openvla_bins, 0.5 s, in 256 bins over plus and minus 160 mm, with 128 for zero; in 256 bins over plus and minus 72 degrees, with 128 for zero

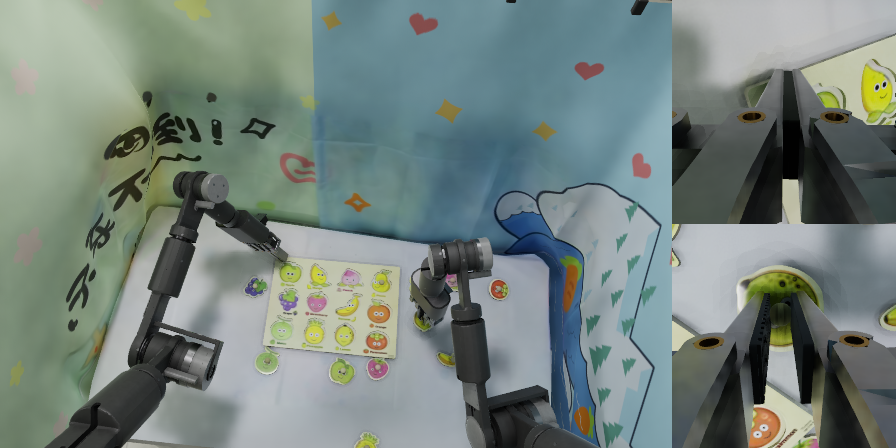R 197 206 1339, 7 43 90, 56 73 -39, 11. L -129 75 1437, 49 45 74, 82 4 -57, 0. Camera 1316, 1 -49 -87

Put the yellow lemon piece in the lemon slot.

70 115 122 132 121 125 19 128 128 128 128 128 128 0
